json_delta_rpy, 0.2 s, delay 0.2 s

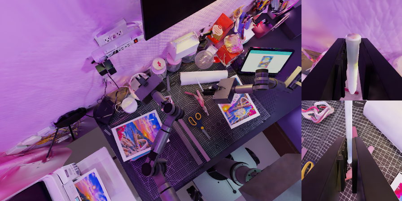R 454 -61 128, 45 46 -76, 45 -85 -25, 5. L 711 223 220, 80 3 -60, 16 -97 16, 12. Camera 423 332 1151, 16 -10 -98, -56 -83 -1

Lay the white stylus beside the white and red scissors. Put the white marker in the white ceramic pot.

{"right": {"position": {"x": 23.1, "y": 42.2, "z": 1.5}, "rotation": {"roll": 3.1, "pitch": -3.1, "yaw": -0.6}, "grip": 0.00}, "left": {"position": {"x": 1.7, "y": -1.2, "z": -30.1}, "rotation": {"roll": 0.8, "pitch": -0.3, "yaw": -0.6}, "grip": 0.08}}
